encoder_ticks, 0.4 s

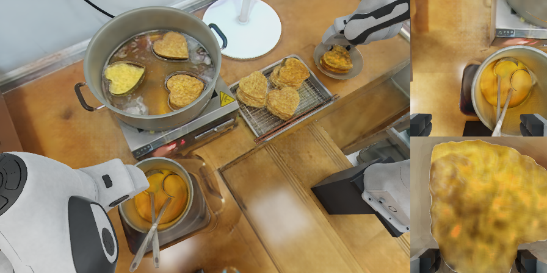R joints -42 52 11 -104 -18 153 -124, 531 -675 74, -1 3 -100, 50 87 2, 69. L joints 0 -38 0 -159 1 121 44, 329 370 429, -1 2 -100, 0 -100 -2, 78. Camera 212 206 928, 28 -16 -95, -50 -87 0
1569,2640,2172,860,1843,3793,639,69,2043,1621,2045,242,2059,3420,2550,78

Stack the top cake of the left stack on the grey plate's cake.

1577,2660,2161,881,1827,3804,634,78,2043,1621,2045,242,2059,3420,2550,78
